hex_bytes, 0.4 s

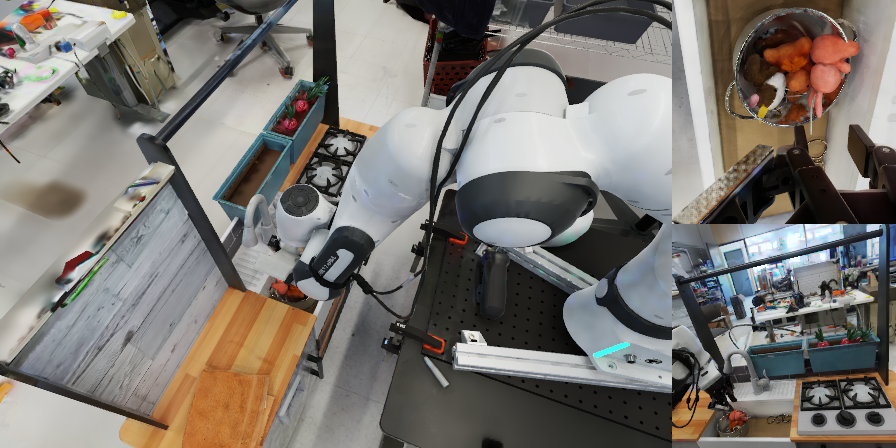R -107 867 473, -12 98 17, -93 -17 31, 37. Camera 1021, 0 83 56, 100 0 0

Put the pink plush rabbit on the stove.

7C77F58317F77FF838972
